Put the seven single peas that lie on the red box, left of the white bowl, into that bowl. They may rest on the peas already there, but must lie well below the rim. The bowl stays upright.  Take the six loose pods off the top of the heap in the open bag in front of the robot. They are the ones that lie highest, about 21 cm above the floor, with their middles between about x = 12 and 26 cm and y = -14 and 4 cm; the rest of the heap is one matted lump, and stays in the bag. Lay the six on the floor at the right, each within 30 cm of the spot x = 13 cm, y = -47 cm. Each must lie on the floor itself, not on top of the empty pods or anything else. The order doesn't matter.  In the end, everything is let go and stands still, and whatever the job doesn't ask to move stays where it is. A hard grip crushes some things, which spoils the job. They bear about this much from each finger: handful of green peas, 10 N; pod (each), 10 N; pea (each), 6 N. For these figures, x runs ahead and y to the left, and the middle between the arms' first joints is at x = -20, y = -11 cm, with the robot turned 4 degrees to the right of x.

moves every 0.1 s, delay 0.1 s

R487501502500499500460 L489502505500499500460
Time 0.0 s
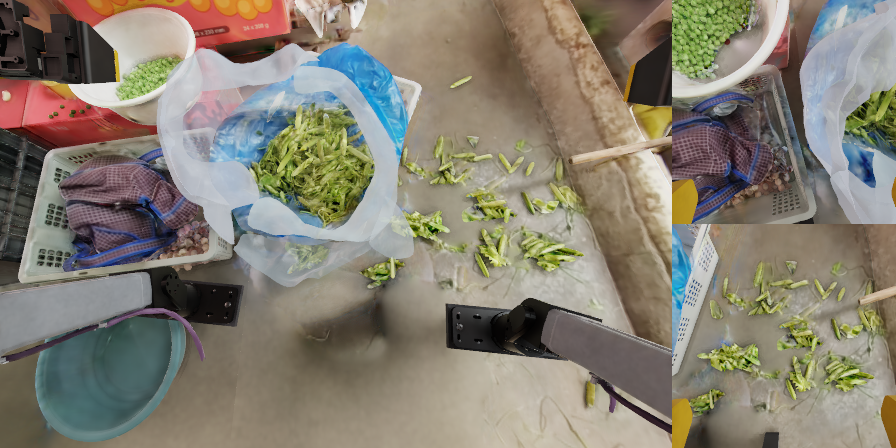C573 R587561306503588547600500495093 L413562323506589546599499489093

R474503504500499500460 L477503509500498500460
R455507506501498500460 L460508517501496500460
R445509507504499501474 L451510524502496500466
R440510508507500501483 L444513530504495500475
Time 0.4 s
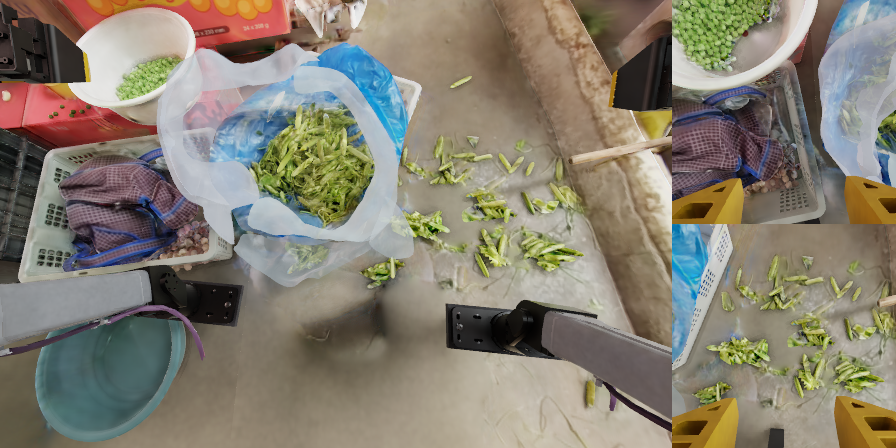C573 R576565307499590544600500503039 L404565324502590543600499496038

R438508510509501502500 L441515533505495500491
R437509513511501502500 L439516535507493501500
R437512516512501503500 L438517536508492501500
R437515518512501503500 L438518536508490502500
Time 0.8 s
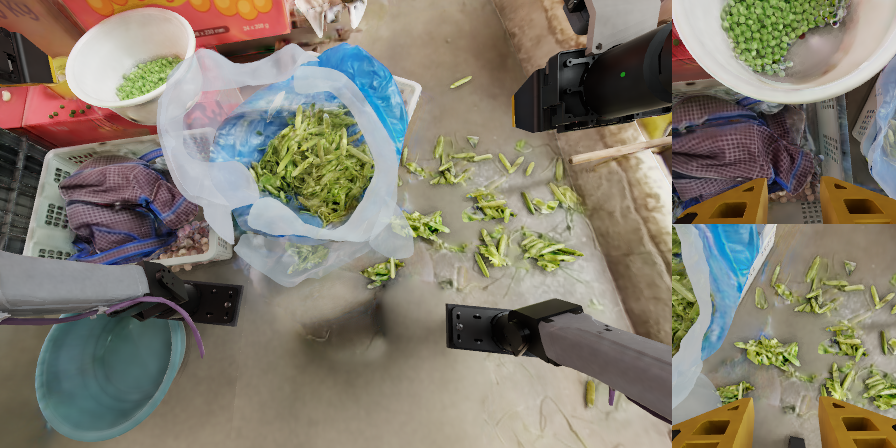C573 R550572308493589546599499516029 L382575333497591542600499509022

R435516521512500504500 L436519537508489502500
R433517524512500504500 L435519538508488502500
R431519524511499504500 L432517538509486503500
R430520523511498505500 L431517537509485503500
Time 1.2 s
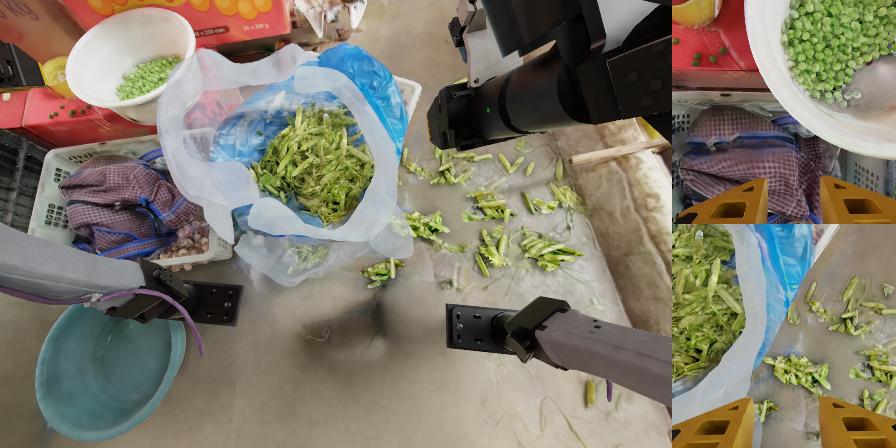C573 R531579311489586550597498524029 L365584340492590542598499520022

R429520523511498505500 L430518536508484503500
R431520521510498505500 L432520533507485503500
R433520521510498505500 L435521530506486503500
R441516519509499506500 L443521525505488503500
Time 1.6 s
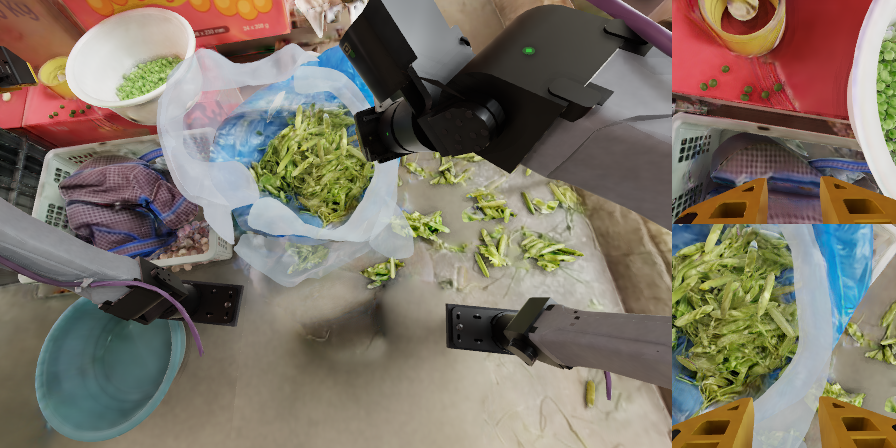C573 R507591314484584552594497533029 L343595351485588545594499534022

R446511519509500506500 L449519521504489503500
R455504518509502507500 L459516517504491503500
R461500517508502507500 L465513513503493503500
R472495515507503507500 L473509509503495503500
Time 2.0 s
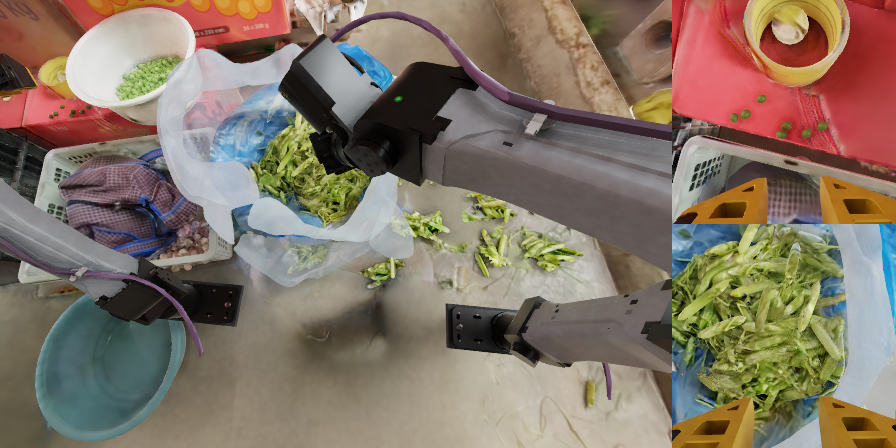C573 R495599316483583554593496536029 L333602356482587545592499540022

R479492513507504506500 L478506507503496503500
R485489511506504506500 L484502505502496502500
R487488510505503505500 L487500504502496502500
R489488509505503505500 L488500503502497502500
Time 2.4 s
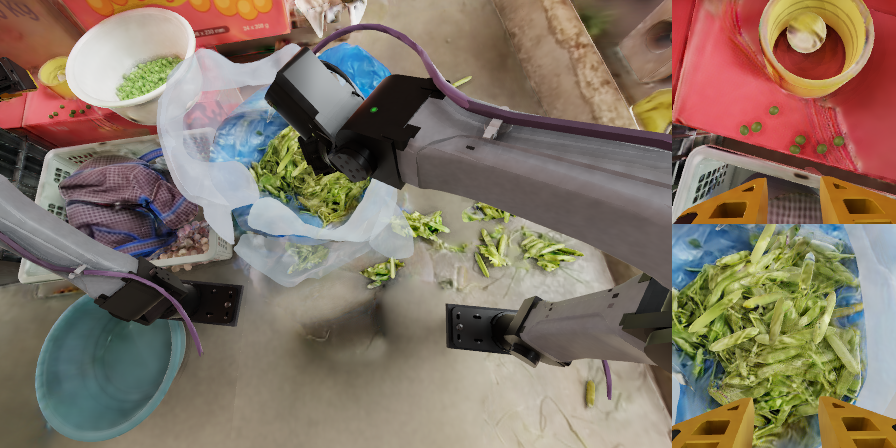C573 R491601318481581555593497536029 L329604358480587546591499541022

R491489509504503504500 L489500502501497501500
R491489508504503504500 L490500502501497501500
R492490508504503504500 L490500501501497501500
R493491506503503503500 L492501500500497501500
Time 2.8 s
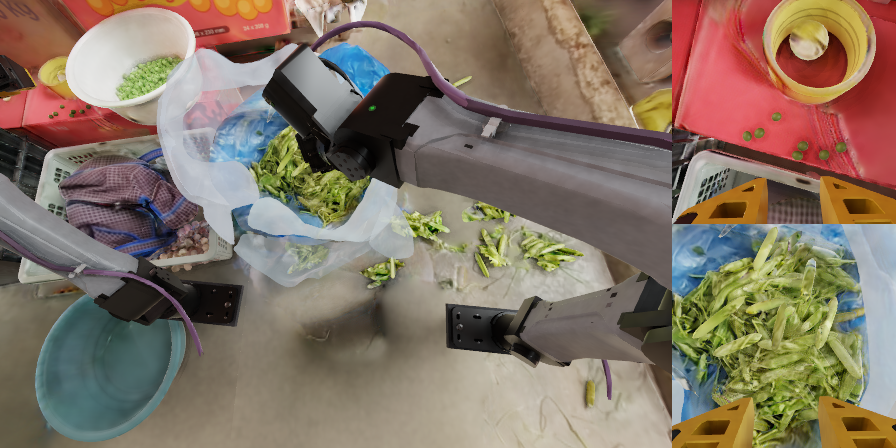C573 R490600319480580557594498535029 L328604358480586547591499541022

R496494504502502502500 L494501500
R498497502 L496500501
L498499501
hold
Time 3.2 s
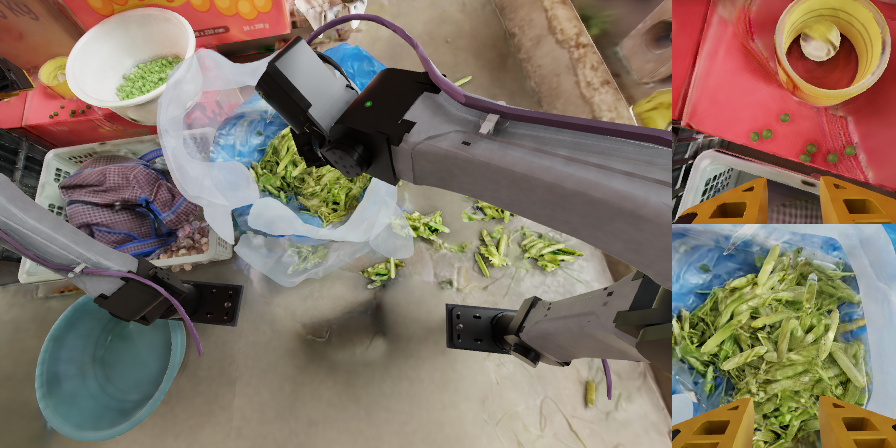C573 R488598320480578559594499533029 L326604358478586546590500543022

hold
hold
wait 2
R494510501499504501500 L501506500501501500500
R489518503499508502500 L502511500501502500500
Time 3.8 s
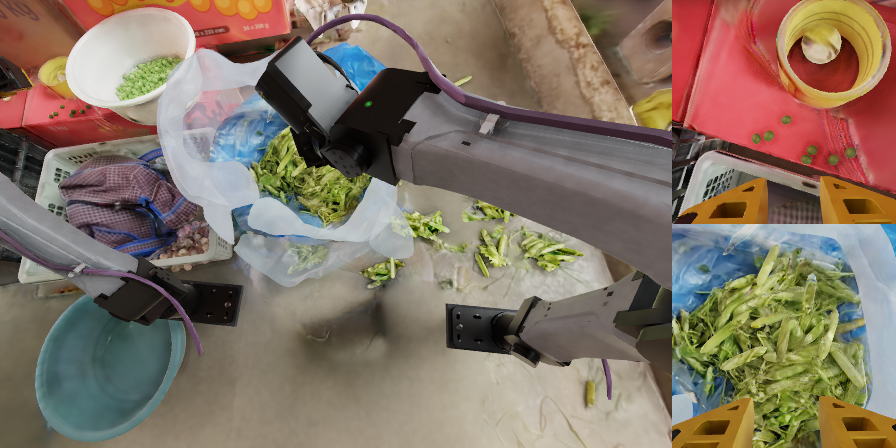C573 R488598320480578559595500532029 L326604359477586546590500544021

R485523505498516505500 L502518500502507500500
R485521505497523507500 L503522497503512500500
R488515507498528509500 L503520497505516500500
R492511506498531509500 L504516499507520500500
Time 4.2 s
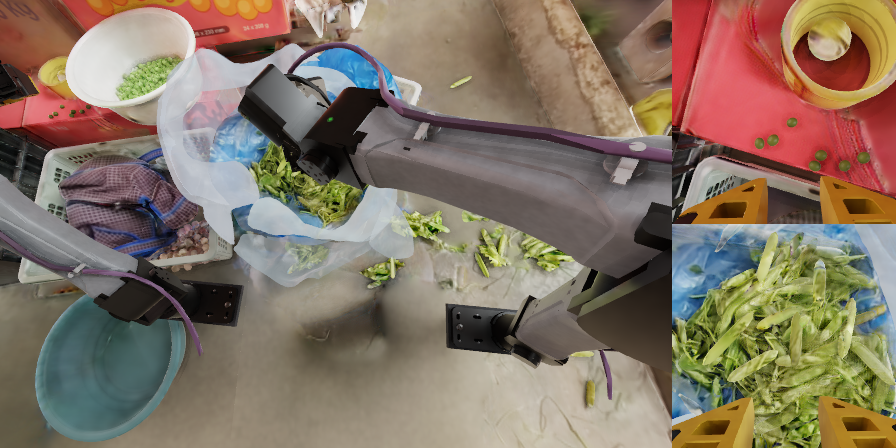C573 R481606322485578561598506516029 L324610357478585548591501540021

R499514502496533507500 L506511503508522501500
R502517500494533506500 L509510506509523501500
R505520498493533504500 L513514506508524500500
R508521497492534503500 L515518505508524499500
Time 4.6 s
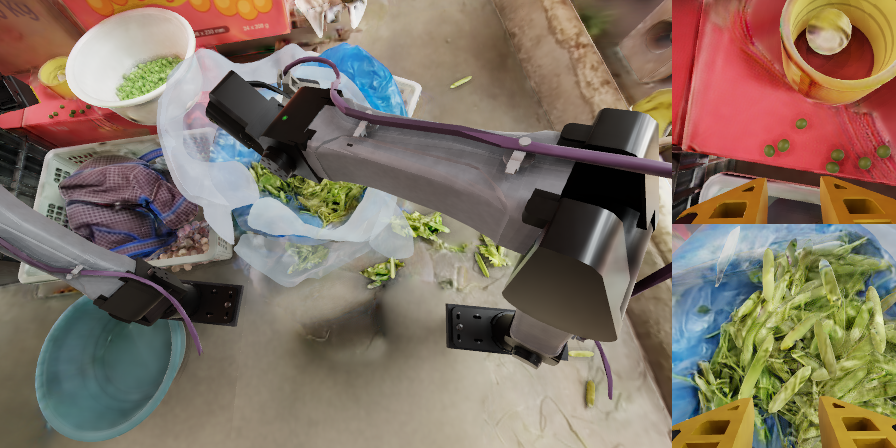C573 R476608325492578562598518490029 L322611357483581555596501528021

R510522496492534503500 L518521505507524499500
R511522495491534502500 L520523505507524499500
R513525494491533501500 L524520508506521498500
R513526493491533501500 L527517510505518498500
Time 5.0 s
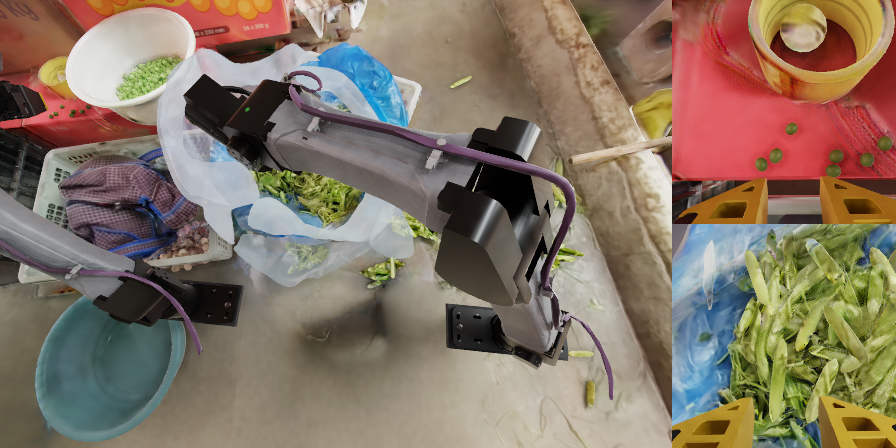C573 R471612327501580560587528460029 L323615358491578562599502512021

R515531491490531499500 L526512508504514497500
R516533489490529498500 L525510507503511497500
R519531487491520495500 L522508505502509497500
R522528484491512492500 L521507504502508497500
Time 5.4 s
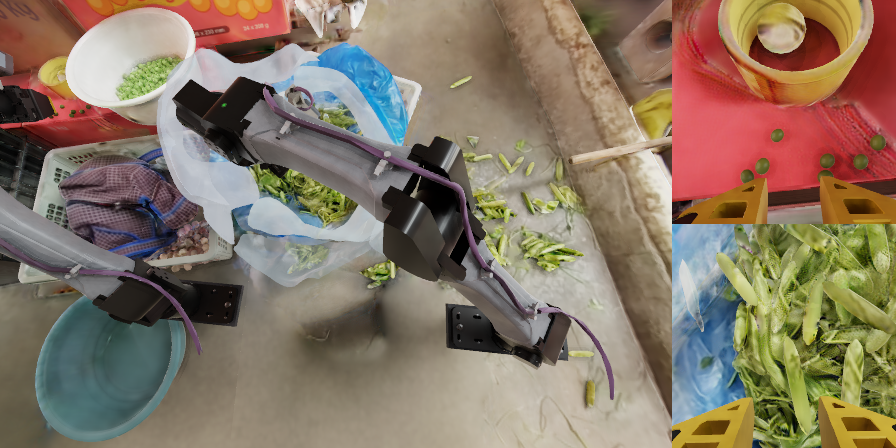C573 R467619329509583555569534436029 L325617359495576564600503505021

R523518484492506491500 L521506504502508497500
R519513486493503492500 L521505504502507496500
R518513487493502491500 L521504504502507496500
R519513487493501491500 L520503504502507496500
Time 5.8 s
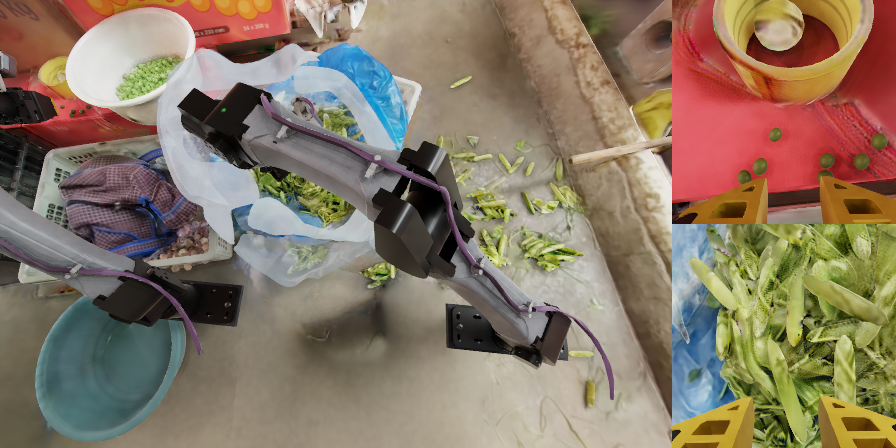C573 R468622329512584553563534431029 L325618359495576565600502504021

R518512487493500490500 L518502504501506497500
R518513487493500490500 L511498503501505499500
R517511488493500491500 L505496500
R514510490494500492500 L502496498
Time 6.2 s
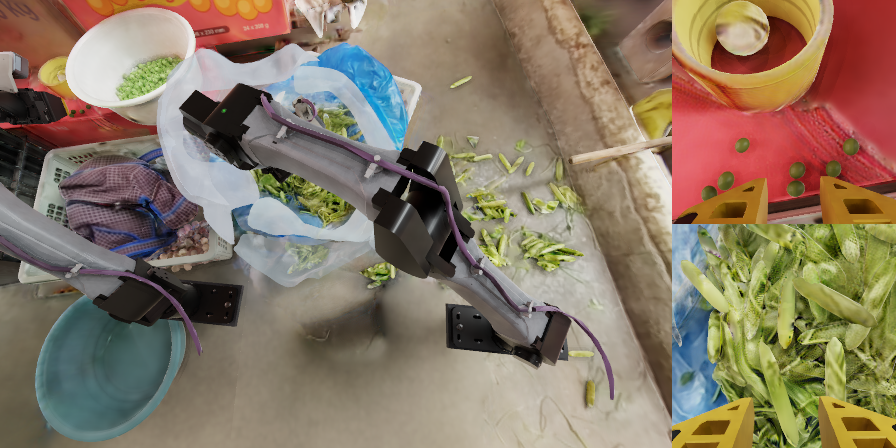C573 R470623328516585551564531429029 L330620361501575566600500498021

R511509492495500494500 L500497497
R506506495497500496500 L500497497
R503504497 L500497497
L500498497
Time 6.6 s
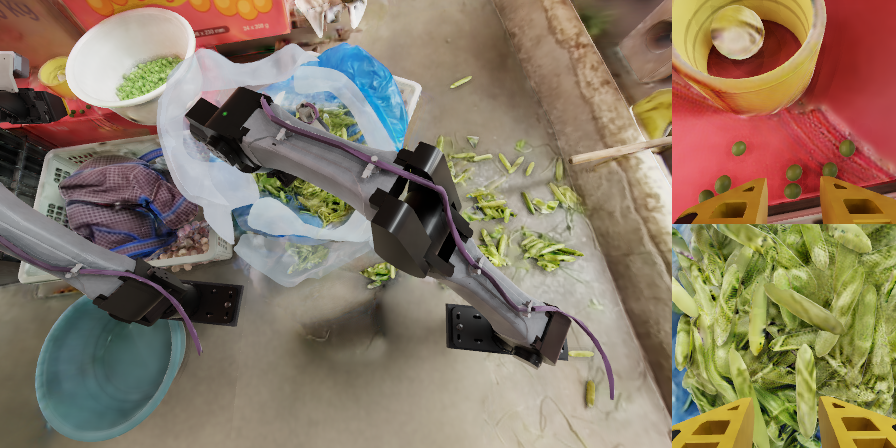C573 R473625326520586548565525428029 L330620361502575566600500497021

L500498497
R499499501 L501498498
R499499501 L501497498
R499499501 L500497499
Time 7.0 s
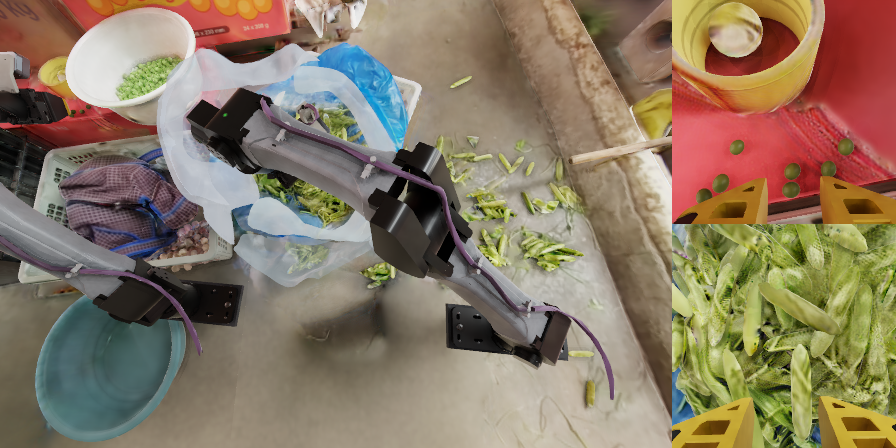C573 R473625325521586547565524428029 L331620361502575566600499497021

L499496499
L499496500
L499496500
L499497500
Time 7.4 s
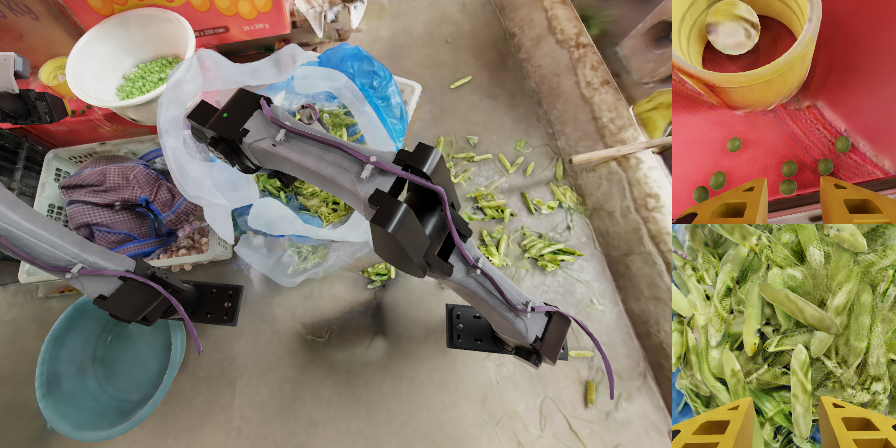C573 R473625325521586547565524428029 L331620360502576565600499497021

R499499501 L499499500
R499498501
R499498501
R499498501
R499498501
R499498501
R499498501
R499499501
R499499501
R499499501
R499504500 L498506499
R499509500500499501500 L497510499
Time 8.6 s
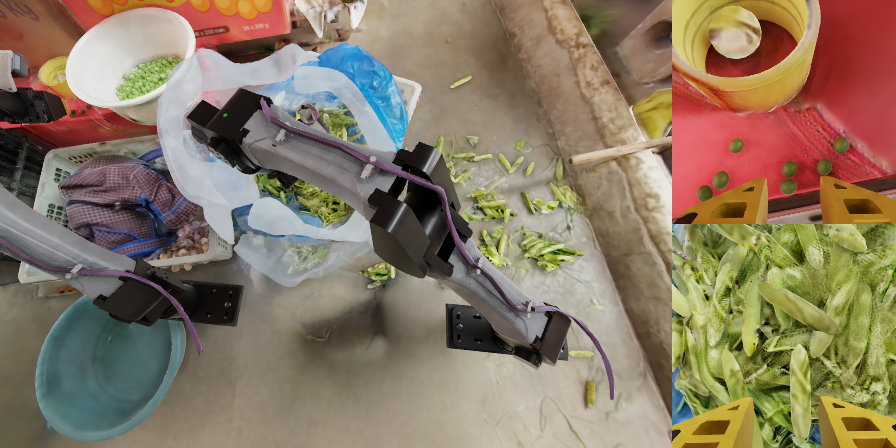C573 R473625325521586547565524428029 L331619360502576566600499497021

R499512500 L497513499
R497507501501498503500 L495512500
R493500502503498505500 L494513501501499501500
R493495503503498505500 L492513501
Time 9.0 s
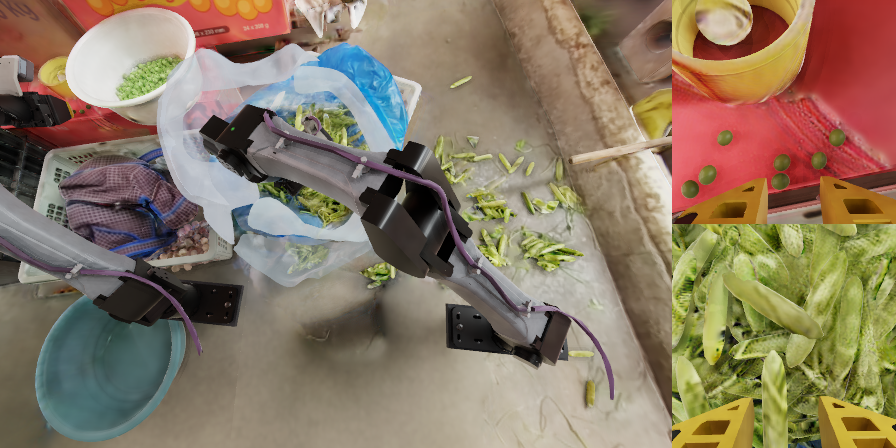C573 R475633324524586545566520428029 L332621360503576565600498497021

R492495503503498505500 L492514501
R493497502502498505500 L492515501
R493497502502498504500 L492514501
R493497502501498504500 L492513501
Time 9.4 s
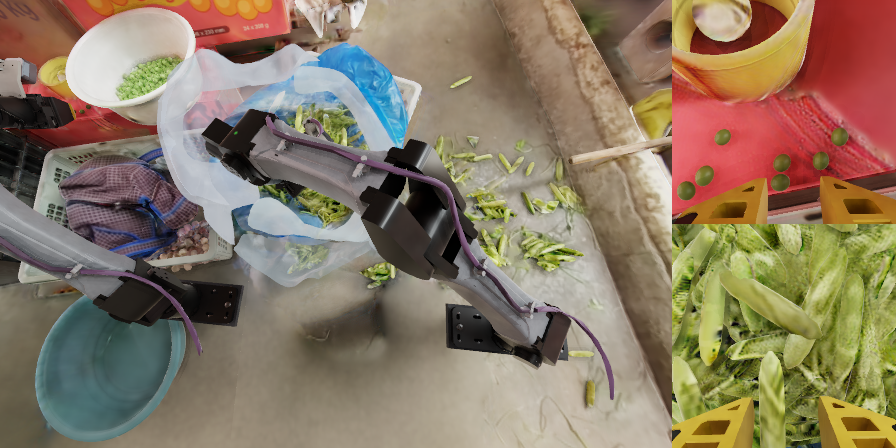C573 R475633324523586546566522428028 L332623360503576565600499497021

R493497502501498503500 L492512501
R494497502501498503500 L492512500
R494496502501498503500 L494513500
R494497502501498503500 L496513499
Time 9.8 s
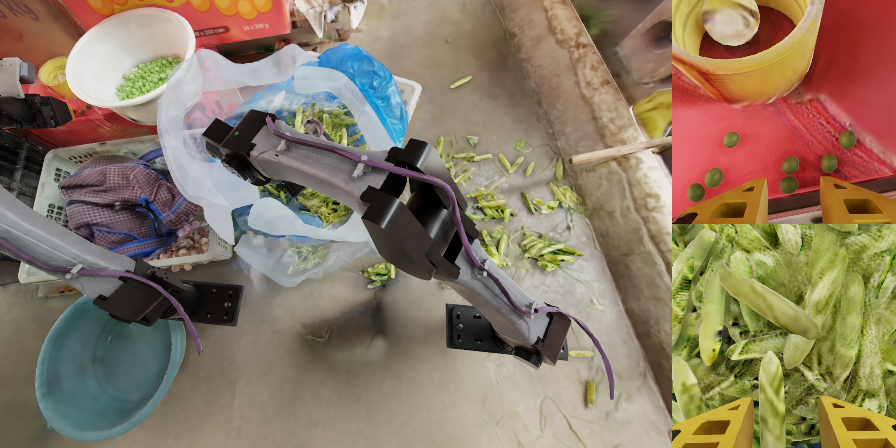C573 R475633324522586547566522428028 L330622360501575566600500498021

R494497502501498503500 L499511500
R494497502501498503500 L501506500
R494496502501499503500
R495497502
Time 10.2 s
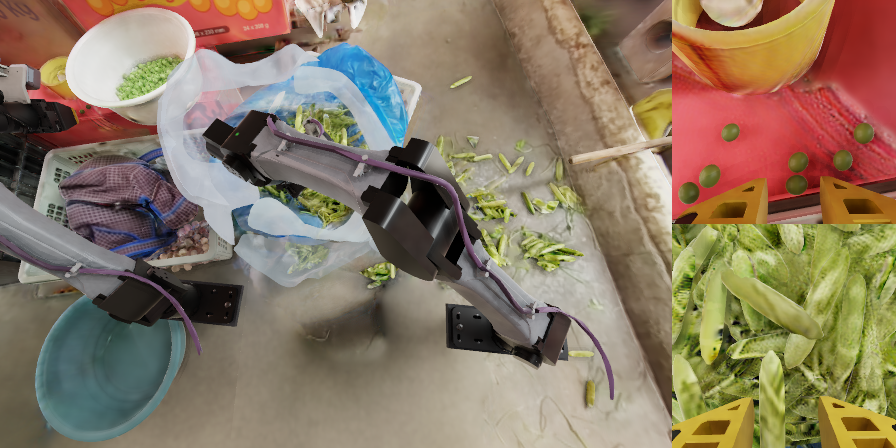C573 R475633324522586547567522429028 L330626360502576565600499498021

R495497502
R495497502
R495497502
R495497502
R495497501
R496497501
R496498501
R497499500
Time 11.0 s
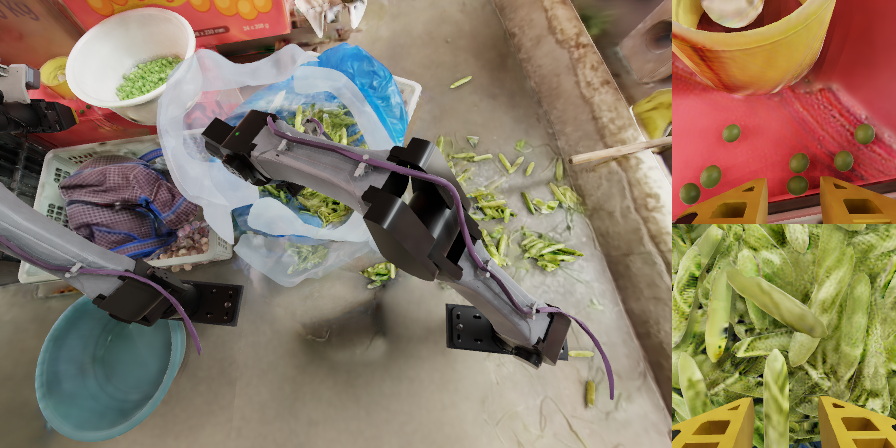C573 R474633324520586548567523430028 L330626360502576565600499498021

hold
hold
R502500499
R502500499
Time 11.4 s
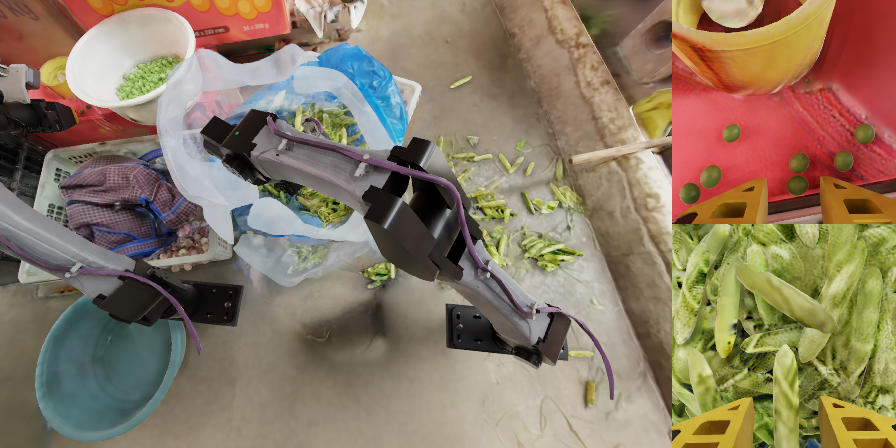C573 R473633325519586548567525430028 L330626360502576565600499498021

R503500498
R503500498
R503500498
R504500498
R503500498499500498481 L500499500500500500488
R503500498499500498481 L500499500500500500488
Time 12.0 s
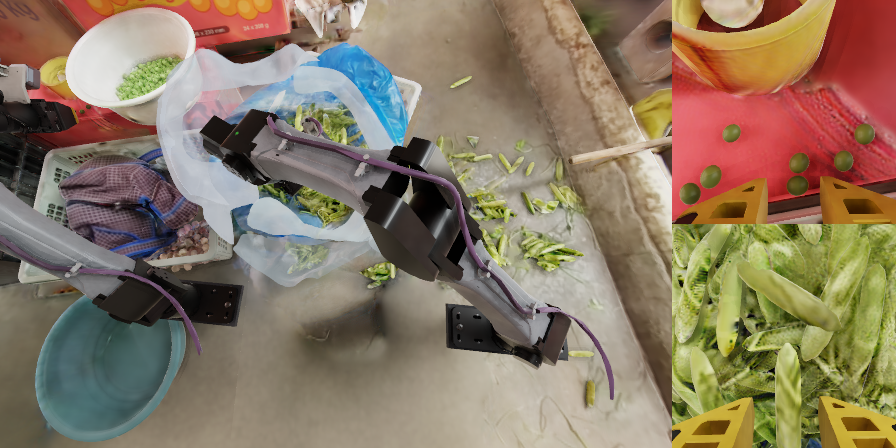C573 R473633325518586548567525430024 L330626360502576565600499498019

R503499500500500498490 L500499500500500500494
R504499501
R505499501
R505499501
R504485501 L500486500
R504471501 L500473500
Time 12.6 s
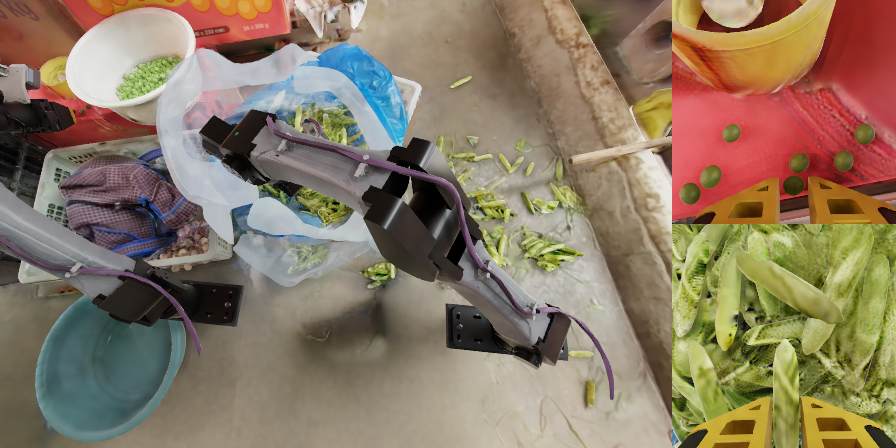C573 R472633324517586547566526430010 L330626360502576565600499498010

R504472501 L500474500
R507484499500501496500 L499474501
R512499496498501494500 L500478501
R512502497498501494500 L500480501
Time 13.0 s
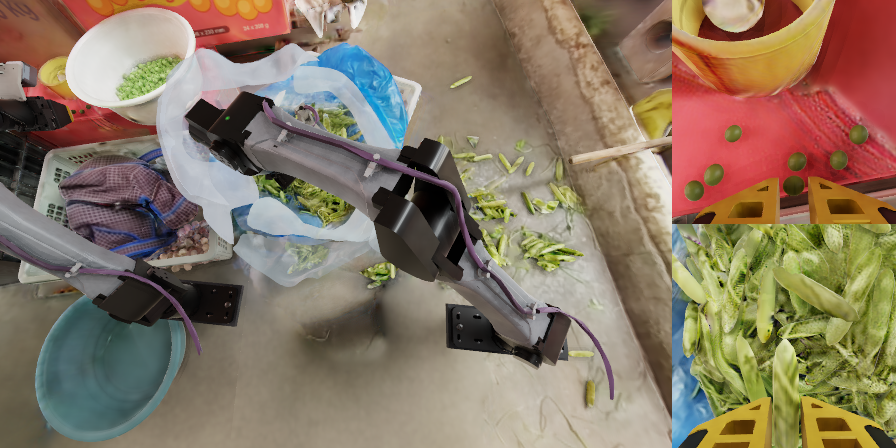C573 R471625325515586548566528430010 L330625359503577564600498498010

R509502498499500495500 L499479502
R507501499500500496500 L498479502502500502500
R506501500500500497500 L498480502503500503500
R505501500 L498483501502500502500
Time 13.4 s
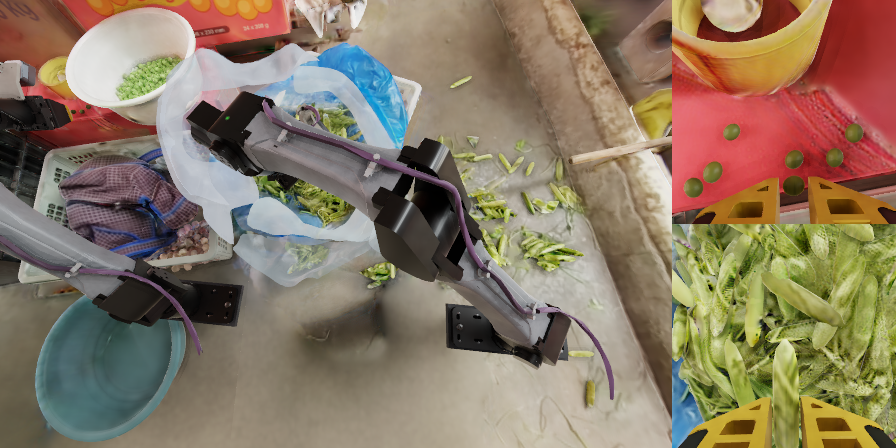C573 R472625325517586548566526430010 L330623359503577564600498498010

R504501500 L499489501
R503501500 L500497501
R503502500 L501503500
R502502500 L501505499
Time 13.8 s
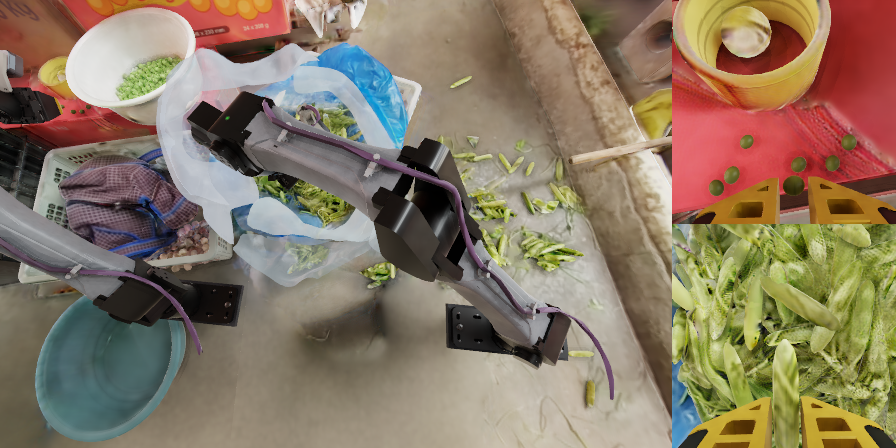C573 R473625325518586548566526430010 L329618360501575566600500498010

R502502499 L501504499
L501504500
L501504500
L501504500
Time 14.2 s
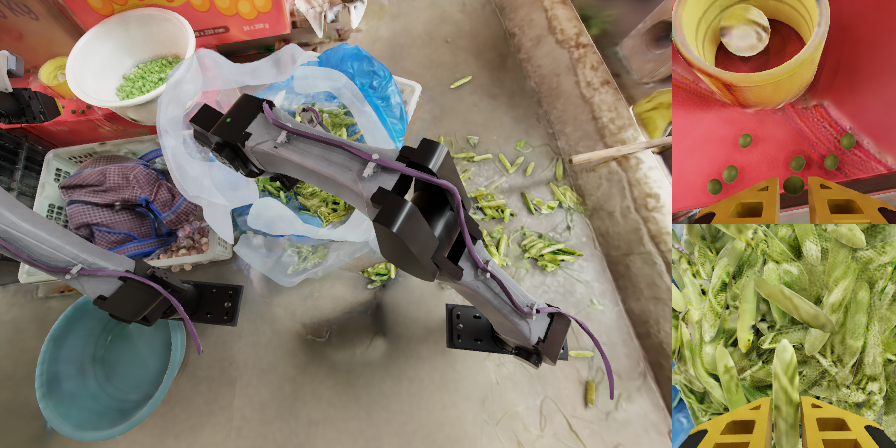C573 R473626324519586548567524430010 L330618360501575566600500498010

R499497501 L500504499
R499497501 L500504500
R499497501 L500504500
R504486502 L503497501
R509475503 L505491503
R525461501500498500500 L506481503
R539449499499496499500 L507471504499500500500
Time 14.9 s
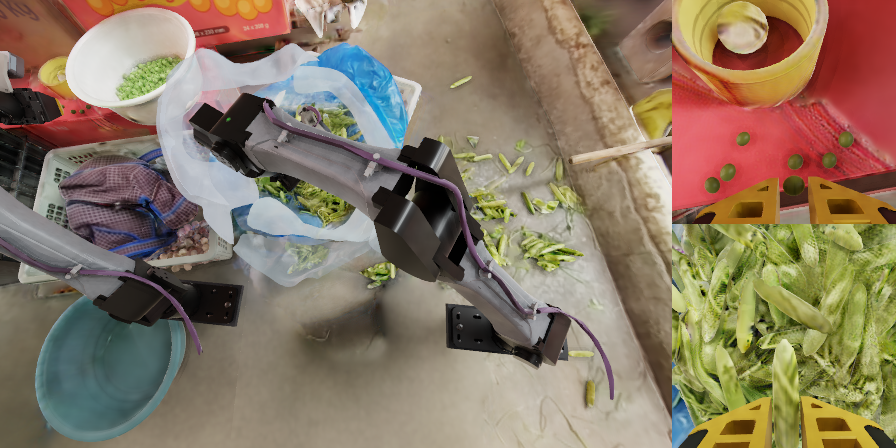C573 R474625324519586548567524430010 L330619359502576565600499498010

R558449499499494498500 L511459507499499501500
R565453502500493500500 L516452508498499502500
R569471499499490500500 L521449508496498501500
R565483499500488501500 L524447508495496501500
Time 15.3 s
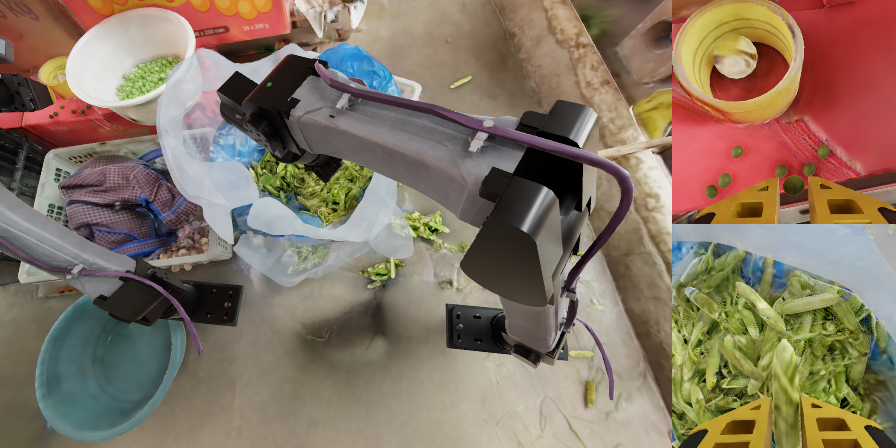C573 R496610321523586546571518432010 L333610362503577564600499497010

R561495499499486502500 L528452507494495500500
R557501499499485503500 L532458504492494500500
R555507500500484503500 L536465504491494499500
R555512501500483503500 L538470505491494500500
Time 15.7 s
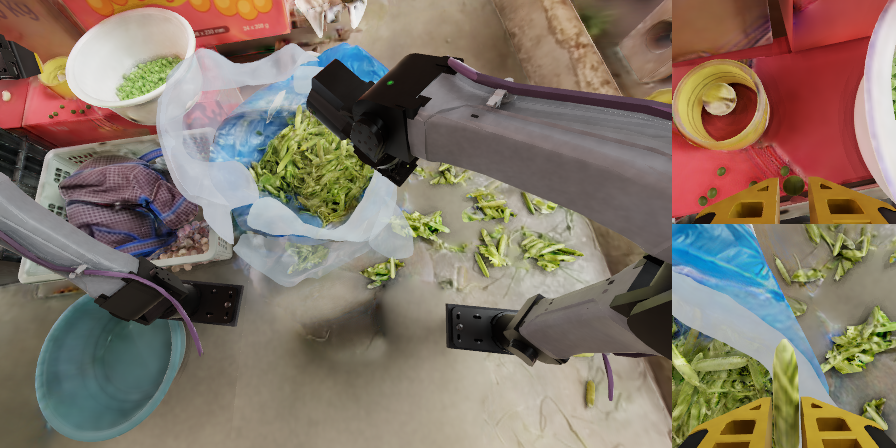C573 R523608316524587544577511437010 L342596367503579562600499496010

R552518503500482503500 L541479505491493500500
R550523506501481503500 L542485505491493500500
R545531511502480503500 L542492505492492501500
R541537515502479503500 L540498506493492502500
